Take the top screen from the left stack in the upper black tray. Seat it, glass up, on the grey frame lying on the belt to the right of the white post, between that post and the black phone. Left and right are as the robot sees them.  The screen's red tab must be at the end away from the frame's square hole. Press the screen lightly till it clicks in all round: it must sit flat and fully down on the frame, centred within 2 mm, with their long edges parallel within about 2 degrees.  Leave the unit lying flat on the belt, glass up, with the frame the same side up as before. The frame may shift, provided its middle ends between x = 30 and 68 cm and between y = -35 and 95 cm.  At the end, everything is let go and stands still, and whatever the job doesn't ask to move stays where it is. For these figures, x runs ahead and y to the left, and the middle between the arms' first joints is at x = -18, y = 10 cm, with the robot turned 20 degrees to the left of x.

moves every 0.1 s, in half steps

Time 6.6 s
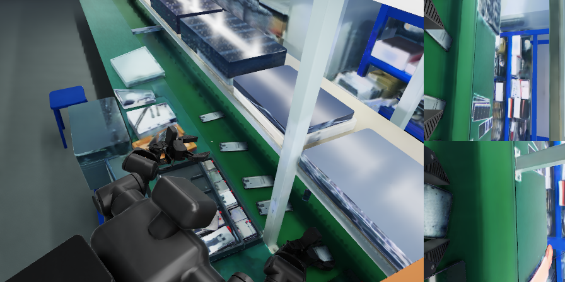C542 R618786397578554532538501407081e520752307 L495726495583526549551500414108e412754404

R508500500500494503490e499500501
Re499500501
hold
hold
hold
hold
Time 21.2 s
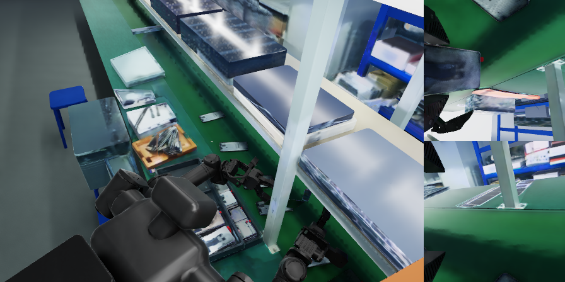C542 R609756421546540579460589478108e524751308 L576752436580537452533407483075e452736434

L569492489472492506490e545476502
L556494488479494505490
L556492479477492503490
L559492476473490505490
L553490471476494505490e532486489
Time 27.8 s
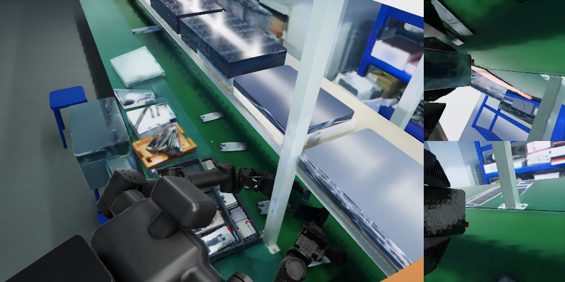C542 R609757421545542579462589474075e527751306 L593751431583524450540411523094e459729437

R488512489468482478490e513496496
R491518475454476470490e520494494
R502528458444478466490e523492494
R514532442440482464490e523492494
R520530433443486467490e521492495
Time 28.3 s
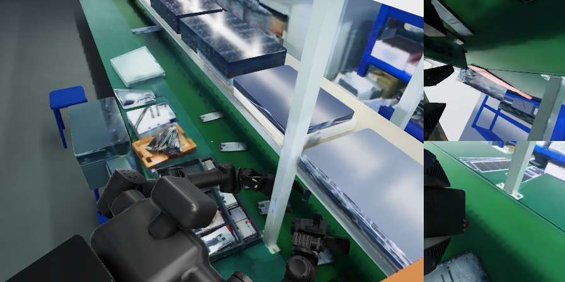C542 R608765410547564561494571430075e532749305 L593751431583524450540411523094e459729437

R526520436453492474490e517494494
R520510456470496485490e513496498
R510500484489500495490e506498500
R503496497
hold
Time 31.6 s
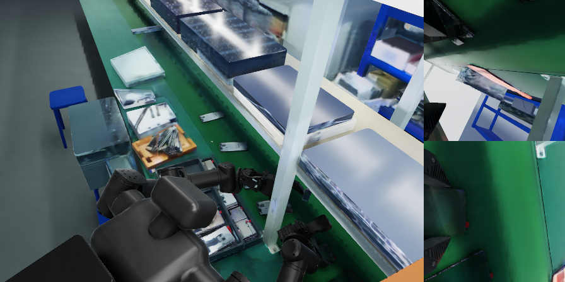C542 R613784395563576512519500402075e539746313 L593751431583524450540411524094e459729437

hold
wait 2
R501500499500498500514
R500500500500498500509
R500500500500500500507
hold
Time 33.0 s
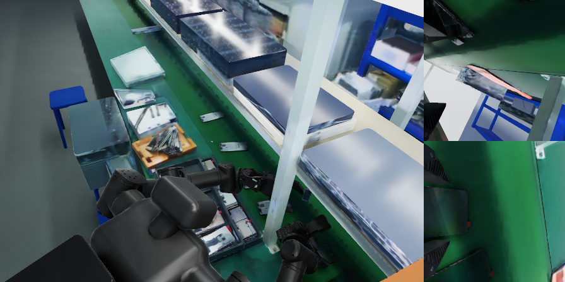C542 R611783394563576512519500402083e538746312 L593751431583524450540411524094e459729437

R486492497
R486492497
R489492497e505498491
R490494499501502501500e508496491
R497496497500502500476
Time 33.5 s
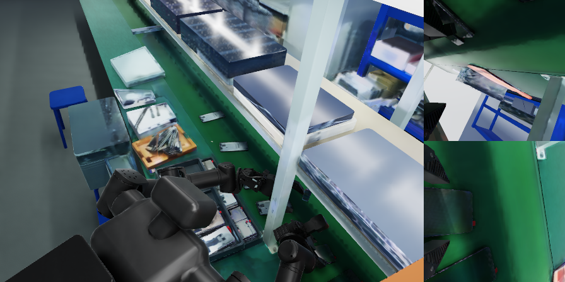C542 R608782394563577512518500402081e538747311 L593751431583524450540411524094e459729437

R500496500500500500476
R501498501500500500481
R503498500499500499493
hold
hold
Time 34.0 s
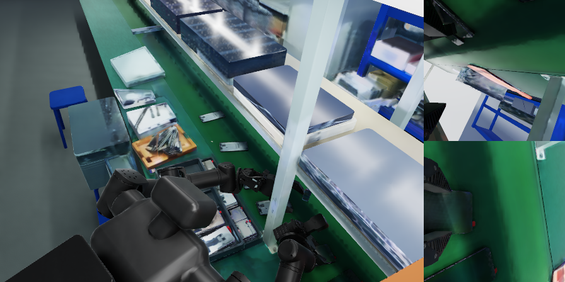C542 R608781394563577512518500402060e538747311 L593751431583524450540411524094e459729437

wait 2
R494502497
R489506497
R484508499
R484508499
R489504500
R494508500
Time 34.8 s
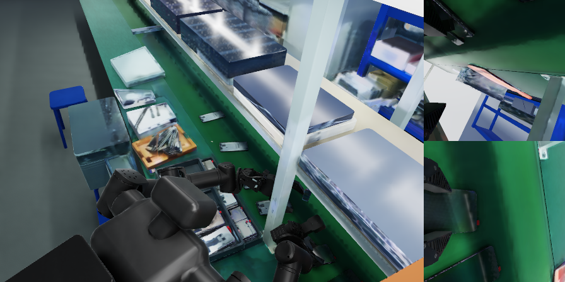C542 R606782393564576511518499402060e537747310 L593751431583524450540411524094e459729437

R496514501
R496518501
R494520500e504500490
R496520501e504498490
R500500500500500500500
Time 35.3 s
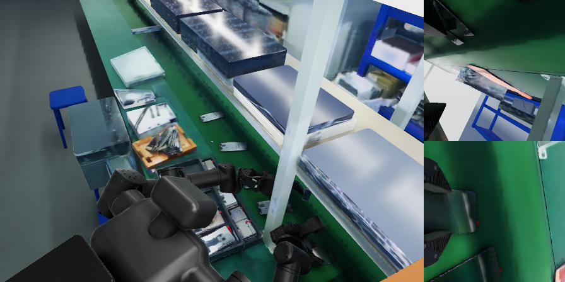C542 R607784394564576512517500402060e538747309 L593751431583524450540411524094e459729437

R500500500
hold
hold
hold
R500472500
R500440500
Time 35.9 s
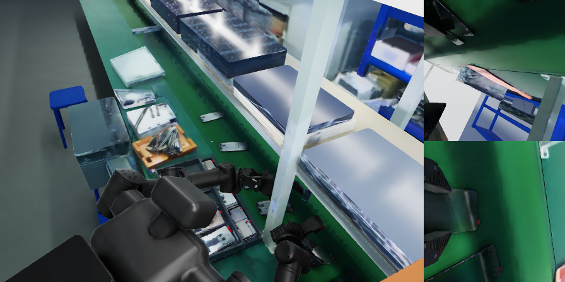C542 R606781393563577510518499402060e538747311 L593751431583524450540411524094e459729437

R504408504503500497525
R503400506503500497525
R502438507504500499518
R494484503506504506507e461506538
R503498494
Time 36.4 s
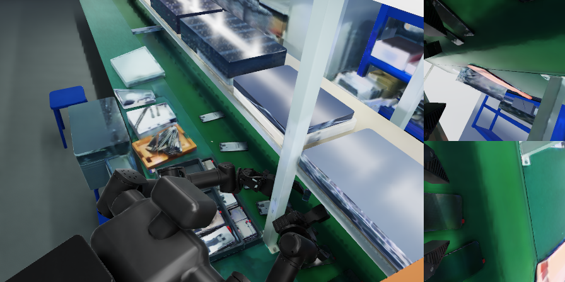C542 R607767394564576511518500402084e531748322 L593751431583524450540411524094e459729437

hold
hold
hold
hold
hold
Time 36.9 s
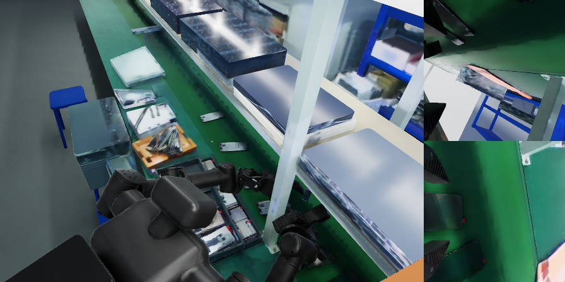C542 R607767393564576511518500402084e531748322 L593751431583524450540411524094e459729437

hold
hold
hold
hold
hold
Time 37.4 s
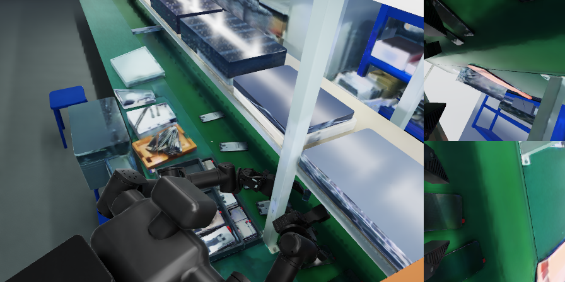C542 R607767393564576511518500402084e530748322 L593751431583524450540411524094e459729437

hold
hold
hold
hold
hold
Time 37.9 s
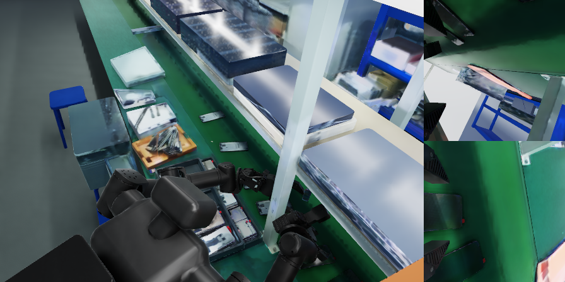C542 R607767393564576511518500402084e530748322 L593751431583524450540411524094e459729437

done
